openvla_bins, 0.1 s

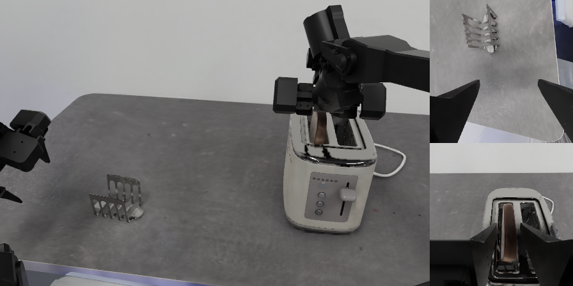R 204 -65 744, 11 17 98, 99 8 -13, 34. L -339 65 714, 25 61 75, -34 78 -53, 85. Camera 547, 0 -86 -50

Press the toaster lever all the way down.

128 126 124 128 128 128 100 128 128 128 128 128 128 254
